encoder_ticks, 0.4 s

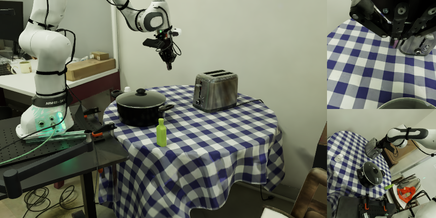R joints 18 17 -9 -120 1 148 3, 625 99 223, 18 1 -98, 12 -99 1, 1. Camera -207 -1185 609, 49 79 -38, 85 -53 0
2249,2246,1949,687,2057,3732,2078,1

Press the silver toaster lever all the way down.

2185,2310,1943,760,2096,3763,2021,0
